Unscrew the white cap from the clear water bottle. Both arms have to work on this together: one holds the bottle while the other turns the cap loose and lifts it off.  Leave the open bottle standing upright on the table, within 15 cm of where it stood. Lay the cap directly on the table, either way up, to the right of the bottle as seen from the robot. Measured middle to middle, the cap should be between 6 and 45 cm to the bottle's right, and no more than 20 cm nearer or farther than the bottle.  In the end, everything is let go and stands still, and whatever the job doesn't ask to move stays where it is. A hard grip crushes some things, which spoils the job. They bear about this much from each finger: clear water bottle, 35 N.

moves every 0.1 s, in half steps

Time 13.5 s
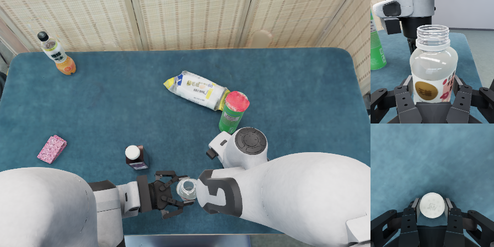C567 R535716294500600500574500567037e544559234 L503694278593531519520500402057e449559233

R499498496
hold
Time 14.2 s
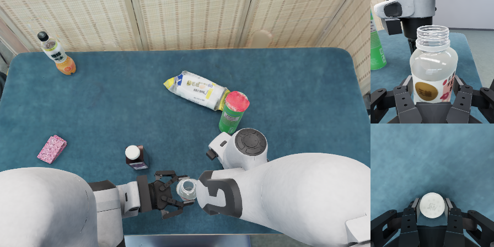C567 R535716294500600500574500567041e544559234 L503694278593531519520500402063e449559233

R500486500500500500527 L494498500500500498526
R500478500500500500520 L486498499500500498517
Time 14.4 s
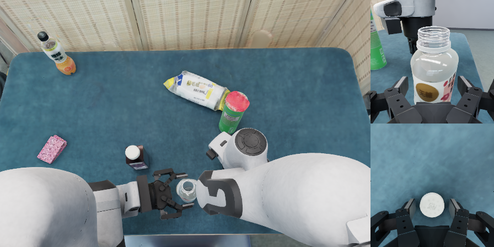C567 R535715294500600501574500567058e545559233 L502694278593531519520500402080e448559233

R500440498498500500519 L461498492500500498509
R501406496498500500509 L437496486
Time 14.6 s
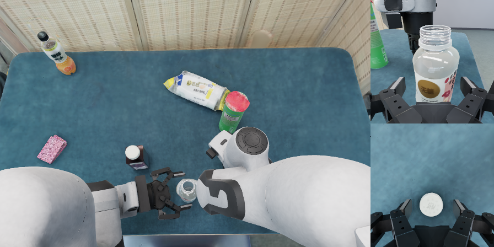C567 R535713295500600501573500568068e546558231 L500695278593532520521500402085e448559234

R502378492496502499516 L417492479
R499360489498504500508 L409484477
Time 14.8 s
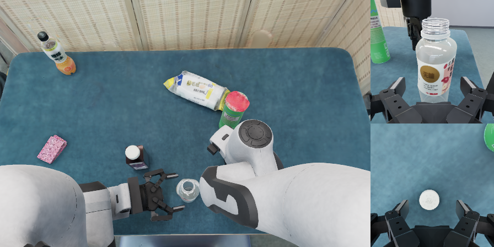C567 R535705296499600501573500568077e549555224 L494695277592533520521500402085e446559234

R498370485498504500512 L419476478
R499388481499506498505 L433470479501502494500
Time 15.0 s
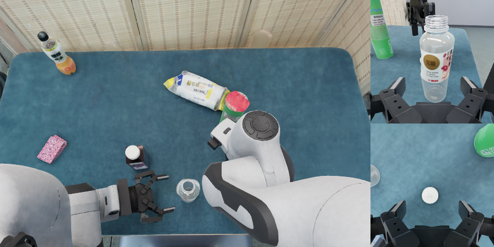C567 R535695296498600501573500569083e554552215 L488695276592534520521500402085e442559234

R503428480497506497500 L459472482501502494500
R507464481497506495500 L481474485501504494500
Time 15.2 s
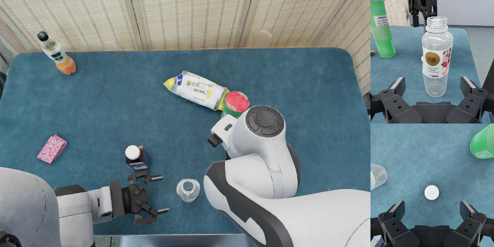C567 R534689296498600502573500568085e556551208 L485694276592533521522501402085e440558233

R508490484497506495500 L495480486500504494500
R509502488495504495500 L499486487500504494500
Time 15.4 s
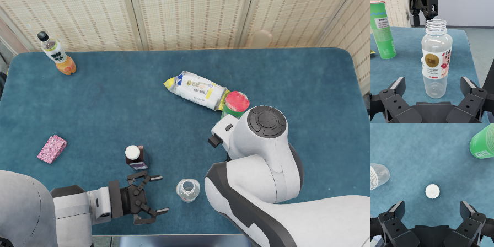C567 R534688295498600502573500568085e557551207 L484693276592533521522501402085e439557232

R509504490495504495500 L497488489499504496500
R508502494495504495500 L497490489499504496500
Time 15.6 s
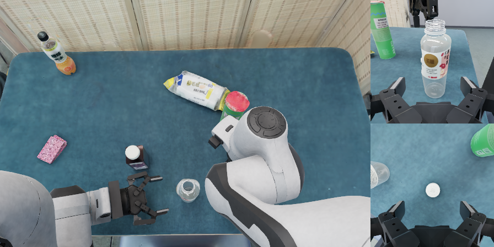C567 R535688294498600501573500568085e557551207 L484693275592533520521501402085e439557232

R505502495497504495500 L498490493
L499490496
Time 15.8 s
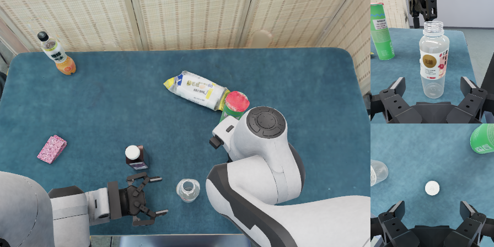C567 R535688294500600500574500567085e557551207 L484692274593532520521501402085e439557232

L500494498
hold
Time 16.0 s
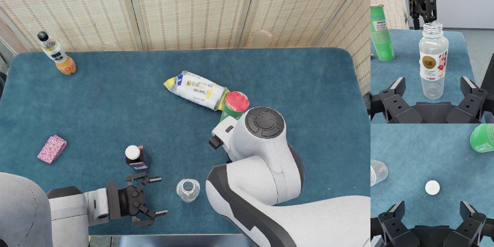C567 R535688293500600500574500567085e557551207 L484692274593531520520501402085e439557232

hold
R499498504
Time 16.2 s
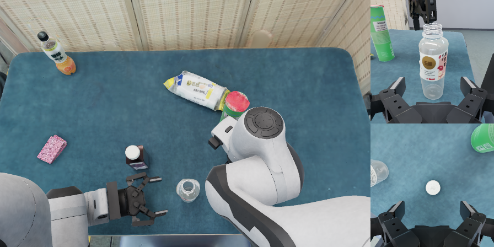C567 R535688293500600500574500567085e557551207 L484692274593531520520501402085e438557232

R501498504
R501498504
hold
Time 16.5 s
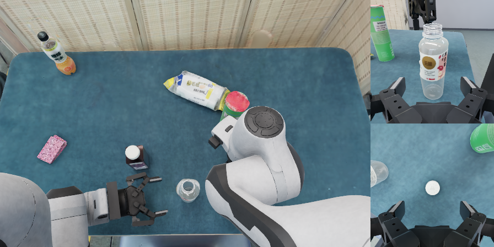C567 R535688294500600500574500567085e557551207 L484692274593531520520501402085e438557232

hold
hold
hold
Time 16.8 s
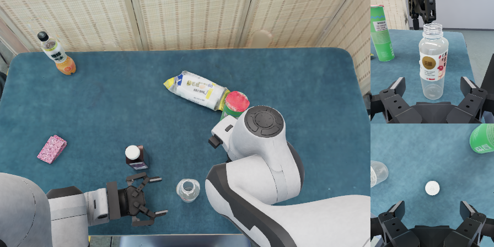C567 R535688294500600500574500567085e557551207 L484692274593531520520500402085e438557232

hold
hold
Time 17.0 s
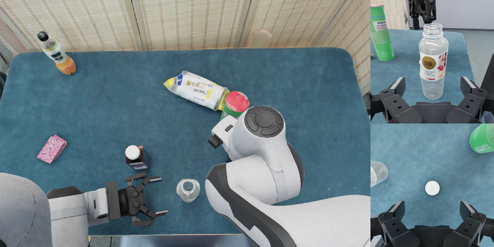C567 R535688294500600500574500567085e557551207 L484692274593531520521500402085e438557232

hold
hold
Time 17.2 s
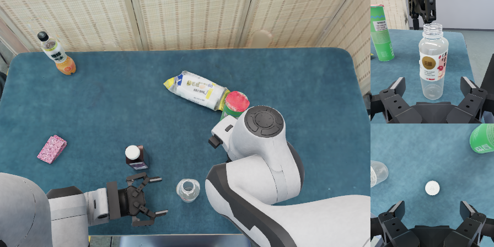C567 R535688294500600500574500567085e557551207 L484692274593531519520500402085e439557232

hold
hold
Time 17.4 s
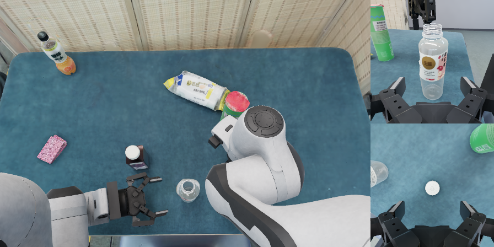C567 R535688294500600500574500567085e557551207 L484692274593531519520500402085e439557232

hold
hold
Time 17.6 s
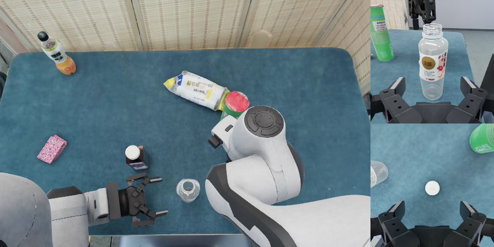C567 R535688294500600500574500567085e557551207 L484692274593531519520500402085e439557232

hold
hold
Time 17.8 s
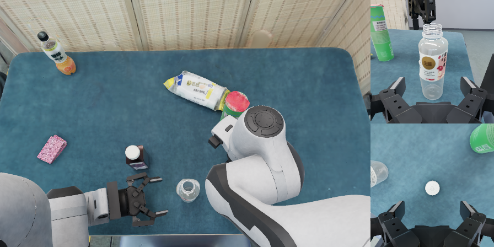C567 R535688294500600500574500567085e557551207 L484692274593531519520500402085e439557232

done
